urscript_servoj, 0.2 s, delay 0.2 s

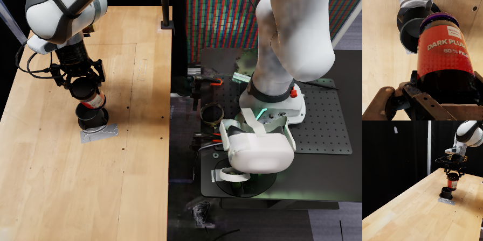R joints 21 14 -21 -120 32 124 -120, 546 84 170, -9 35 -93, -99 -17 3, 72. Camera 232 507 860, 4 -45 -89, -100 -7 0
servoj([0.3726, 0.2411, -0.3667, -2.0940, 0.5595, 2.1597, -2.0930])
rq_move(46)

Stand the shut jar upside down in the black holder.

servoj([0.2829, 0.3329, -0.3432, -1.9751, 0.7384, 2.0259, -2.2458])
rq_move(161)
